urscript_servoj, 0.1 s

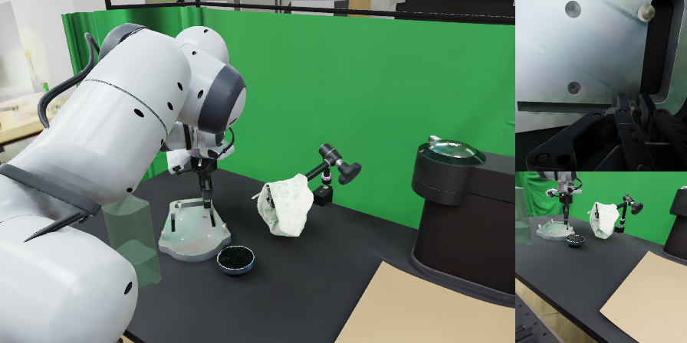R joints 10 56 27 -83 -31 132 86, 609 379 36, 1 0 -100, 62 78 0, 13. Camera -87 -360 635, 71 55 -44, 62 -79 0
servoj([0.1830, 0.9777, 0.4750, -1.4448, -0.5345, 2.3040, 1.5000])
rq_move(215)

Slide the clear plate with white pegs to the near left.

servoj([0.1770, 0.9579, 0.4836, -1.4566, -0.5289, 2.2855, 1.4995])
rq_move(255)
